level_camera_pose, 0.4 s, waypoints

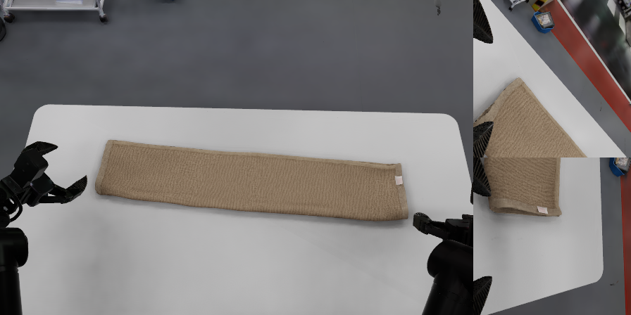R 471 999 361, 2 78 63, 100 1 -5, 95. L -389 975 491, 38 58 72, 70 32 -64, 95. Camera 1080, 0 89 45, 100 0 0
R618750340502578563600501495095 L403744373538558572570532436095

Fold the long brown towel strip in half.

L405739383530548582586522455095
